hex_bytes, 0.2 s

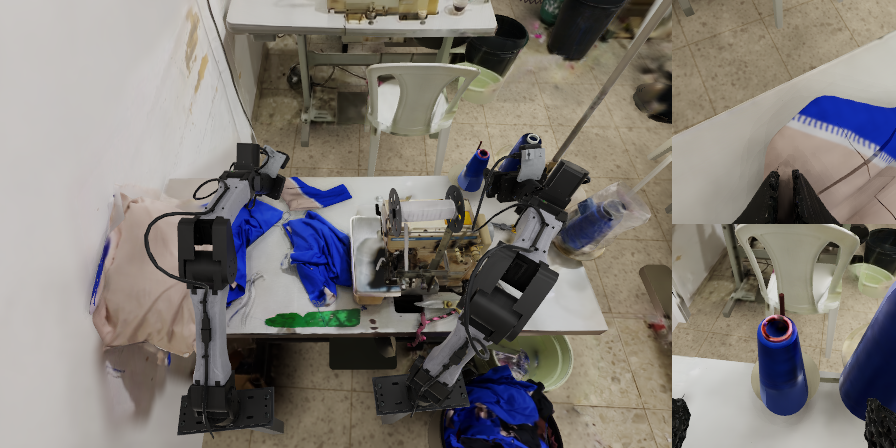R 399 722 586, -14 41 90, 99 4 14, 87. L -181 891 685, 34 76 56, 88 -3 -48, 9. Camera 946, -1 85 52, 100 2 0

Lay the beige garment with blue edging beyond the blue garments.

7D48068527FB8587EE2537DF7C281E800800800FFF
